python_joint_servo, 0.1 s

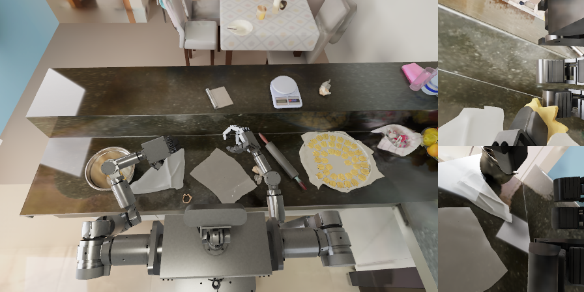R joints -93 123 -107 107 45 -22 151, 519 -81 225, -7 89 -45, -100 -4 8, 40, tips -59 -66 137, -68 -113 135, -44 -130 133, -6 -90 63. L joints -105 -85 -114 106 -92 -92 -79, 484 217 253, 50 5 -87, 63 -71 32, 5, tips -57 97 111, -55 109 108, -28 124 114, -11 105 33. Camera -102 6 1257, 50 -3 -86, -4 -100 2
right.servo_j([-1.626, 2.153, -1.862, 1.867, 0.778, -0.388, 2.634])
right.gripper.move(0.040)
right.move_thumb(-0.059, -0.066, 0.137)
right.move_index(-0.068, -0.113, 0.135)
right.move_middle(-0.044, -0.130, 0.133)
right.move_ring(-0.006, -0.090, 0.063)
left.servo_j([-1.835, -1.482, -1.998, 1.850, -1.598, -1.608, -1.372])
left.gripper.move(0.005)
left.move_thumb(-0.057, 0.097, 0.111)
left.move_index(-0.055, 0.109, 0.108)
left.move_middle(-0.028, 0.124, 0.114)
left.move_ring(-0.011, 0.105, 0.033)

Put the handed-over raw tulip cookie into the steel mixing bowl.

right.servo_j([-1.613, 2.133, -1.830, 1.872, 0.830, -0.403, 2.613])
right.gripper.move(0.043)
right.move_thumb(-0.059, -0.067, 0.136)
right.move_index(-0.068, -0.112, 0.134)
right.move_middle(-0.043, -0.129, 0.132)
left.servo_j([-1.820, -1.378, -2.152, 1.925, -1.620, -1.678, -1.530])
left.gripper.move(0.004)
left.move_index(-0.055, 0.108, 0.108)
left.move_ring(-0.011, 0.105, 0.032)
